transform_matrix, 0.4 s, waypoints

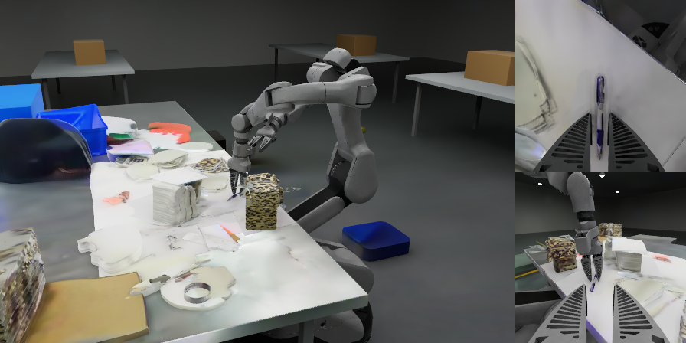R 232 -355 147, 68 68 -28, 71 -71 -1, 46. L 385 -165 17, 7 -9 -99, -62 78 -11, 28. Camera 965 1685 821, -32 -88 -34, -94 34 0
right matrix: 0.203 0.709 0.676 0.232 0.196 -0.705 0.681 -0.355 0.959 -0.006 -0.282 0.147; gripper: 0.046
left matrix: -0.781 -0.621 0.067 0.385 -0.625 0.776 -0.085 -0.165 0.001 -0.108 -0.994 0.017; gripper: 0.028

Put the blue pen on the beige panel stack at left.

right matrix: 0.204 0.708 0.676 0.232 0.197 -0.706 0.680 -0.355 0.959 -0.005 -0.283 0.147
left matrix: -0.783 -0.618 0.067 0.385 -0.622 0.779 -0.085 -0.164 0.001 -0.108 -0.994 0.016; gripper: 0.018
